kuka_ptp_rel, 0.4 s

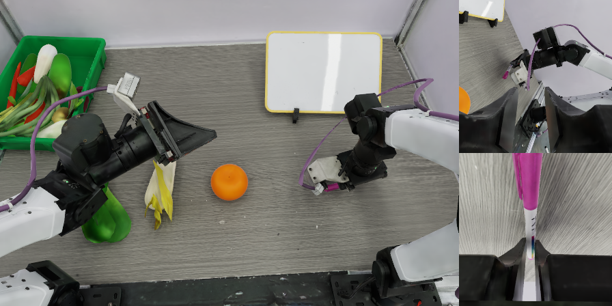R joints 5 84 43 -45 2 -99, 245 -323 28, 8 -2 -100, 97 24 7, 9. L joints -34 64 26 37 23 -60, 236 29 236, 54 -84 -2, -41 -28 87, 30. Camera -120 -3 723, 54 -2 -84, -5 -100 -1

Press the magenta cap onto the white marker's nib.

R: PTP_REL {A1 0.03, A2 -0.12, A3 -0.12, A4 0.28, A5 0.13, A6 -0.15}
R: GRIP(0.0)
L: GRIP(29.9)
